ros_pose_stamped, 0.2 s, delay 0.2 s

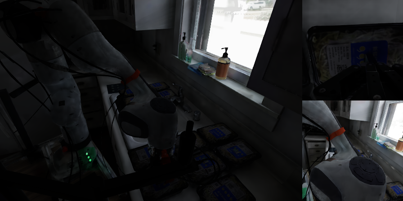R 169 -409 89, 2 1 -100, -95 31 -1, 0. Camera -92 -675 673, 54 66 -53, 78 -63 0
pose: {position: {x: 0.1685, y: -0.4087, z: 0.0890}, orientation: {x: -0.589, y: 0.808, z: 0.000, w: 0.010}}
gripper: {position: 0.0000}

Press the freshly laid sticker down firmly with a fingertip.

pose: {position: {x: 0.1794, y: -0.3853, z: 0.1055}, orientation: {x: -0.589, y: 0.808, z: -0.001, w: 0.010}}
